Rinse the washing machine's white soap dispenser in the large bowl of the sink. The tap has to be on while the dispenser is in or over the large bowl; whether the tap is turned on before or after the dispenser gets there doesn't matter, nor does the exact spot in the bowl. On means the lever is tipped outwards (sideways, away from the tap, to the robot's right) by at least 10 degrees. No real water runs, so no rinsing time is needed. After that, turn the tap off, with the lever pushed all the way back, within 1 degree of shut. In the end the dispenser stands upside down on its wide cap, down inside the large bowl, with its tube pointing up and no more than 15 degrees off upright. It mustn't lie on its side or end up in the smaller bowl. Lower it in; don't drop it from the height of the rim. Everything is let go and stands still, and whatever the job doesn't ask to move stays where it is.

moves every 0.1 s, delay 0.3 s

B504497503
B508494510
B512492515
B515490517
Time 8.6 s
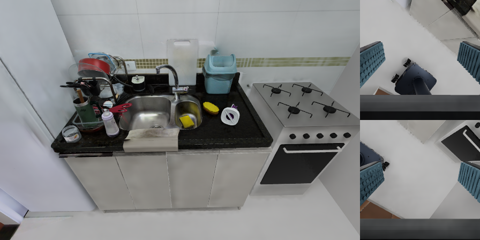C539 R625576310499596530577482561086 L377576312500595531576480562085 E500539

B516489519
B516489519
B516489519
B516489519
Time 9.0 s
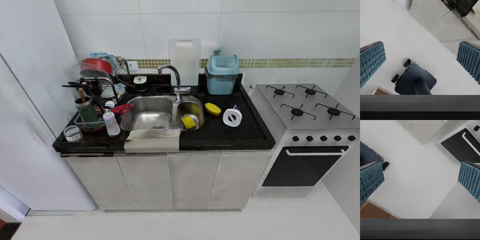C539 R625576310499596530577482561086 L377576312500595531576480562085 E500539

B515489519
B515489520
B515489520
B516489520
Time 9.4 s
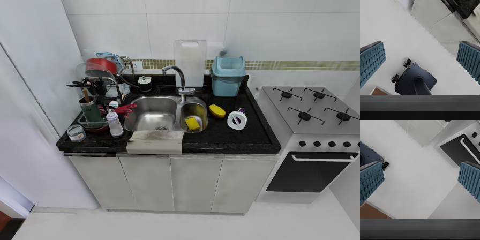C539 R625576310499596530577482561086 L377576312500595531576480562085 E500539

B516489520
B516488519
B516488519
B516488519
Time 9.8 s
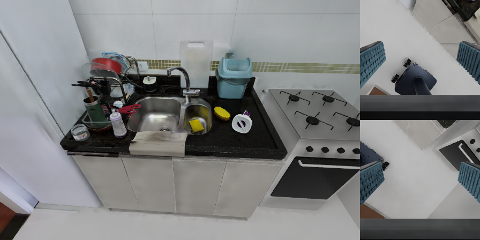C539 R625576310499596530577482561086 L377576312500595531576480562085 E500539

B516489519
B516489520
B515489520
B515489520
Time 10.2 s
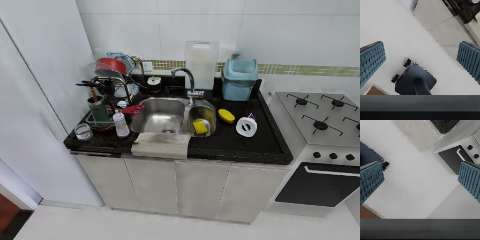C539 R625576310499596530577482561086 L377576312500595531576480562085 E500539

B515489520
B516489519
B516488519
B516488519
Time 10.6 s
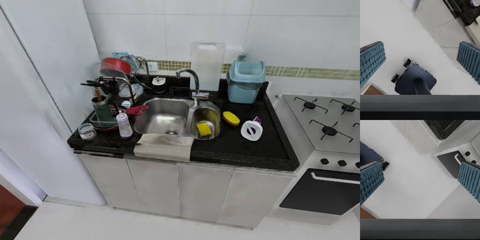C539 R625576310499596530577482561086 L377576312500595531576480562085 E500539

B516488519
B515489519
B515489520
B515489520
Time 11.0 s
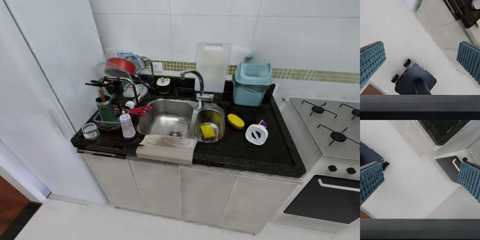C539 R625576310499596530577482561086 L377576312500595531576480562085 E500539

B516489520
B516488520
B516488519
B516488519
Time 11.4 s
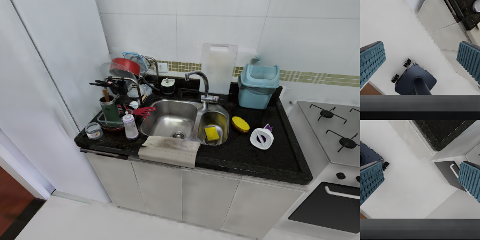C539 R625576310499596530577482561086 L377576312500595531576480562085 E500539

B515489519
B515489520
B515489520
B515489520
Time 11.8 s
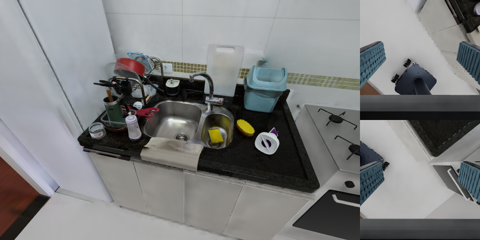C539 R625576310499596530577482561086 L377576312500595531576480562085 E500539

B516488520
B516488519
B516488519
B516489519
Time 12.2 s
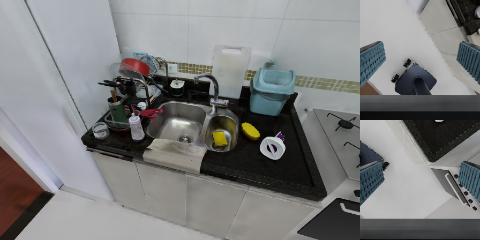C539 R625576310499596530577482561086 L377576312500595531576480562085 E500539

B515489520
B515489520
B515489520
B515488519
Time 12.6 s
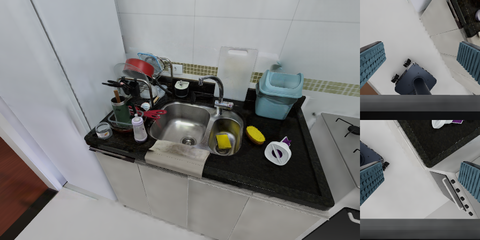C539 R625576310499596530577482561086 L377576312500595531576480562085 E500539

B515488519
B516488519
B516489519
B516489520
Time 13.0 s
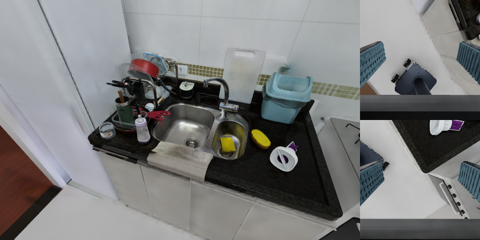C539 R625576310499596530577482561086 L377576312500595531576480562085 E500539

B515489520
B515488520
B515488520
B515488520
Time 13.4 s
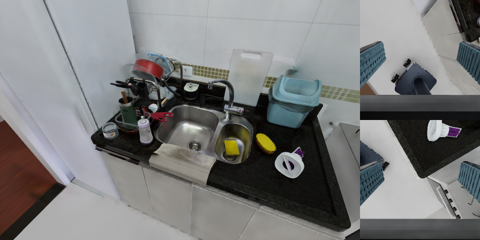C539 R625576310499596530577482561086 L377576312500595531576480562085 E500539

B515489519
B515489519
B516489519
B516488519
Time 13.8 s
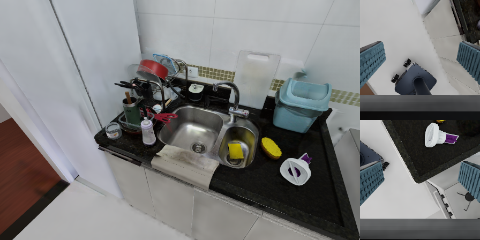C539 R625576310499596530577482561086 L377576312500595531576480562085 E500539

B516488520
B515488520
B515488520
B515489520
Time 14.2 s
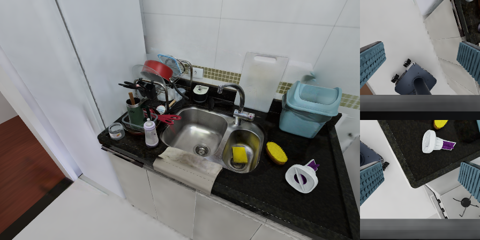C539 R625576310499596530577482561086 L377576312500595531576480562085 E500539

B515489519
B515489519
B515489519
B515488520
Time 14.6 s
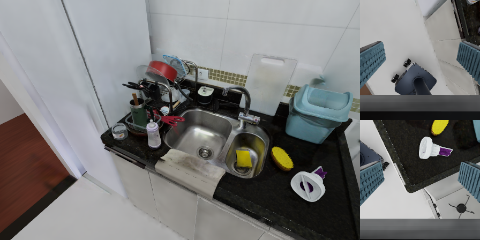C539 R625576310499596530577482561086 L377576312500595531576480562085 E500539

B515488520
B515488520
B516488520
B516489519
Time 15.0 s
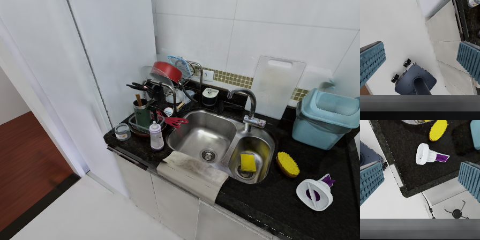C539 R625576310499596530577482561086 L377576312500595531576480562085 E500539

B515489519
B515489519
B515489519
B515489520
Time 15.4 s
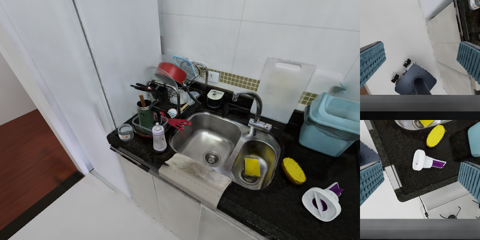C539 R625576310499596530577482561086 L377576312500595531576480562085 E500539

B516489520
B516489520
B516489520
B516489519
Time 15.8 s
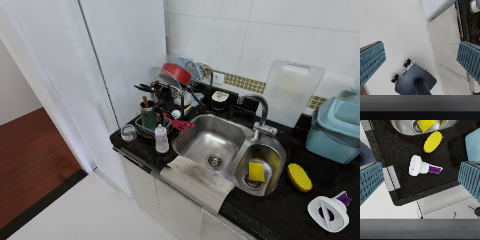C539 R625576310499596530577482561086 L377576312500595531576480562085 E500539

B516489519
B516489519
B516489519
B516490520
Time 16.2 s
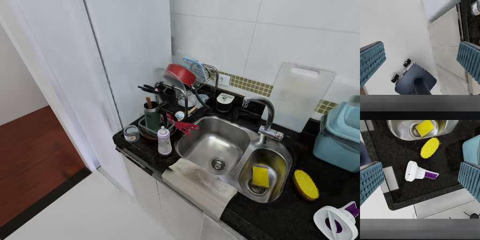C539 R625576310499596530577482561086 L377576312500595531576480562085 E500539

B516490520
B516490520
B516490520
B516490519
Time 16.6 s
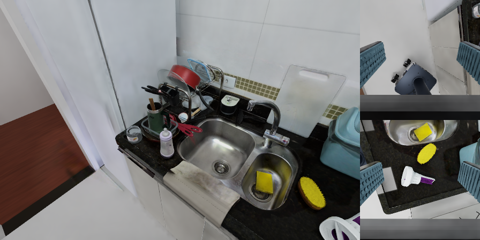C539 R625576310499596530577482561086 L377576312500595531576480562085 E500539

B512492514
B508495509
hold
hold
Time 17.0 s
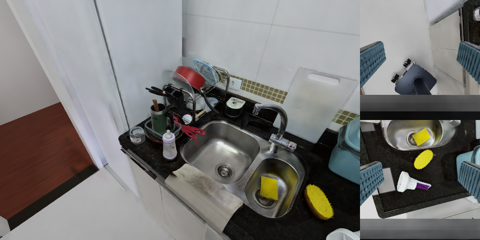C539 R625576310499596530577482561086 L377576312500595531576480562085 E500539

hold
hold
hold
E250544
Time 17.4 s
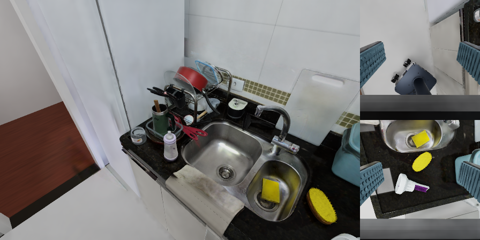C539 R625576310499596530577482561086 L377576312500595531576480562085 E494541

E250544
E292518
E363501
E434500
E484500
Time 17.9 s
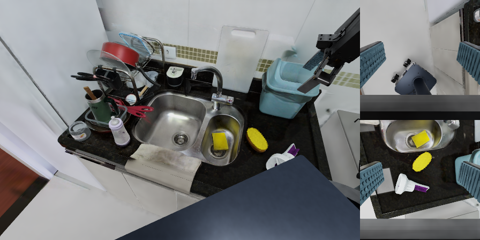C548 R543573373480596522517482597086 L357574209480595523516480597085 E467548

hold
hold
R502506502499503499500
R505511504497507498500
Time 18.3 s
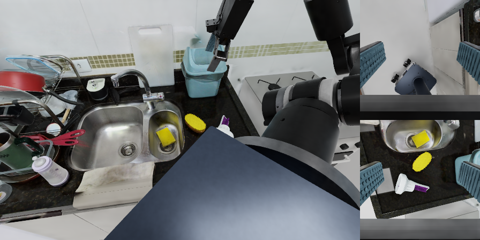C548 R523573378477596518503482598086 L362574189477595520502480598085 E450548

R507515505496509498500
R508517506495510498500
R511525509493515496500
R514532512491520495500
R517539514490524494500
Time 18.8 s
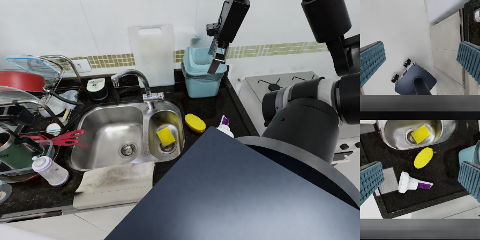C548 R526579380482597516515487598086 L362574189477595520502480598085 E450548

R520544515488527493500
R521546516487528493500
R521547516487528493500
R521547516487528493500
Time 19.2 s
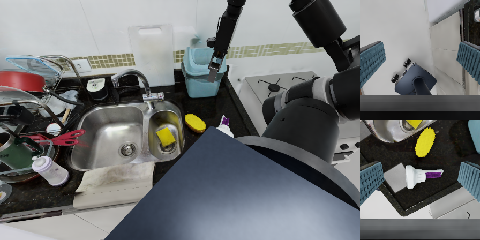C548 R534597386495600503552500585086 L362574189477595520502480598085 E450548

R521547515487528493500
R521547515488528493500
R521546515488529493500
R521546515487529493500
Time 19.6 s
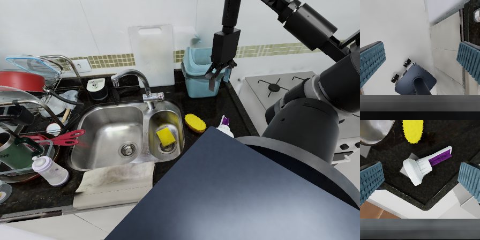C548 R542616393502599485584506555086 L362574189477595520502480598085 E450548

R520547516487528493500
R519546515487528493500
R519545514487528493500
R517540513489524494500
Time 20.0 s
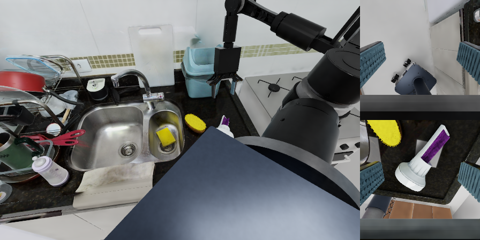C548 R550633399502595469598504519086 L362574189477595520502480598085 E450548

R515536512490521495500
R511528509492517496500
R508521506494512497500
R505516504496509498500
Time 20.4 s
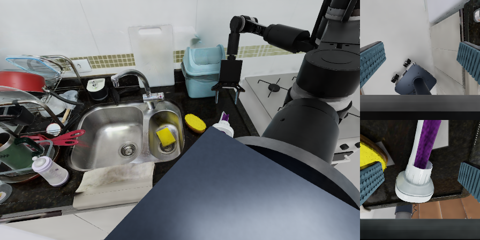C548 R558651406494588453598495479086 L362574189477595520502480598085 E450548

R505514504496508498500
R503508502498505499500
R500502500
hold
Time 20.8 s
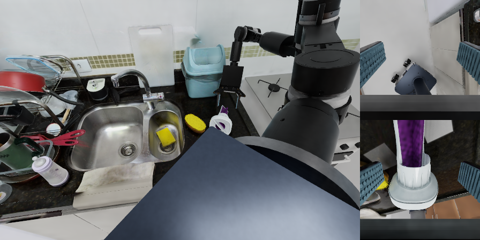C548 R560657408490585449594490466086 L362574189477595520502480598085 E450548

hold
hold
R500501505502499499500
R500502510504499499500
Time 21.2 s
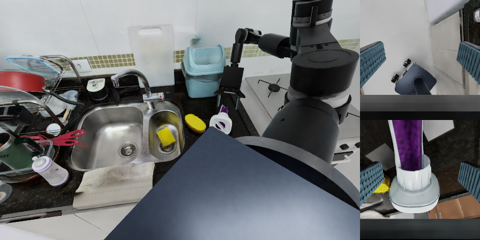C548 R560658408490585449593490466086 L362574189477595520502480598085 E450548

R500504520509499499500
R500506528513499499500
R501514526511499499484
R502522520508499500484
R502525510504500500488
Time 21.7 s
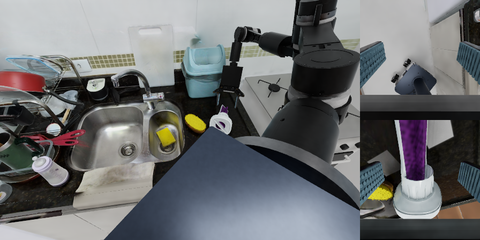C548 R560660417492592461594493466084 L362574189477595520502480598085 E450548

R503524503
R502519501500500500505
R501514500
R500507500500500500460
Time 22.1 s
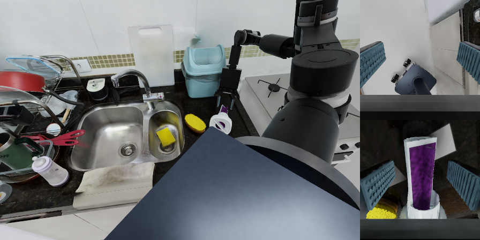C548 R561669421492594466594495465067 L362574189477595520502480598085 E450548

R500502500500500500460
R500500500500500500460
R500500500500500500462
R501500501500500500476
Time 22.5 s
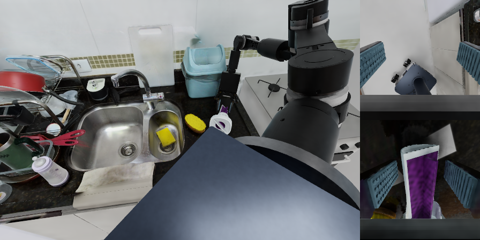C548 R561672421492594466594495465038 L362574189477595520502480598085 E450548

R500499500500500500476
R500500500500500500476 B500500500
R500500500 B500500500
hold
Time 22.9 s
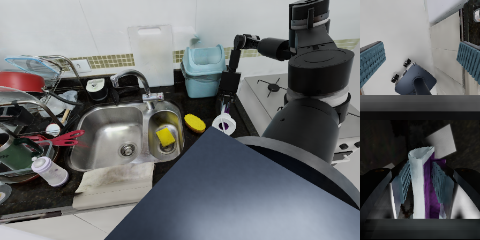C548 R561671421492594466594495465025 L362574189477595520502480598085 E450548

hold
hold
hold
hold
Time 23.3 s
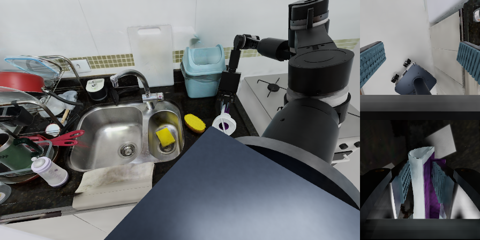C548 R561672421492594466594495466025 L362574189477595520502480598085 E450548

hold
R500496498
R500492496501500500490
R501483492502499500490
R501477489503498500490
R501468485504498500490
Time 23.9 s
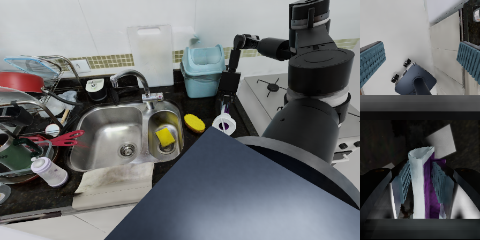C548 R561669420493594466594495466025 L362574189477595520502480598085 E450548

R501462482504498500490
R500457480505497501490
R498455479505497501490
R484459481508496501490
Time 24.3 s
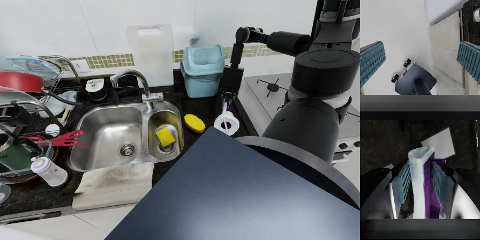C548 R561658414494595470595496468025 L362574189477595520502480598085 E450548

R469464482510494501490
R455474487512493501490
R445483491513492501490
R441487492513491501490
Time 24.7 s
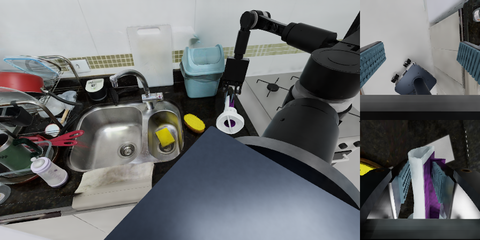C548 R554641405494598481597500474025 L362574189477595520502480598085 E450548

R440488492512491500490
R440488492513492500490
R440488492513492501490
R440490492513491501490
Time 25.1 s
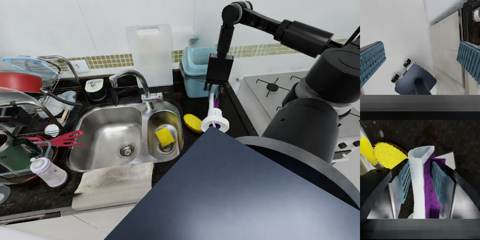C548 R531635402495600498599504485025 L362574189477595520502480598085 E450548

R439491492513491501490
R439493492513491501490
R439495491513491501490
R438496491514491501490
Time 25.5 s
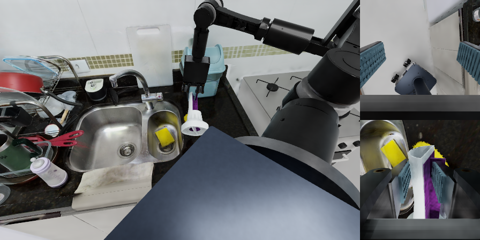C548 R506630399493598517600507497025 L362574189477595520502480598085 E450548

R438498491514491501490
R438500491514491501490
R438500492514491501490
R438500491514491501490
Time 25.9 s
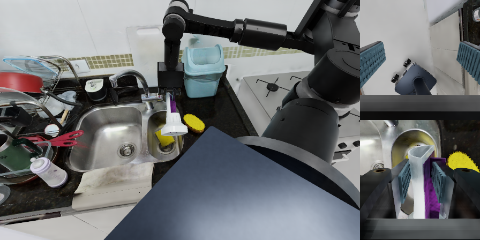C548 R477628395488592537599508513025 L362574189477595520502480598085 E450548

R438501490514491501490
R438501490514492501490
R438501490514492501490
R439505491514491501490
